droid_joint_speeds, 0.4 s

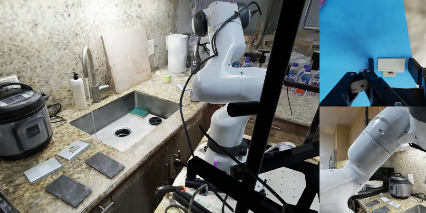R joints -59 47 -15 -89 16 133 -59, 215 -668 11, 0 0 -100, 35 94 0, 57. Camera -89 639 577, 42 -78 -47, -88 -48 0

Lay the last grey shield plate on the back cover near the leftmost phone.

[0.00, 0.00, 0.00, -0.01, 0.00, 0.02, 0.00, 0.43]
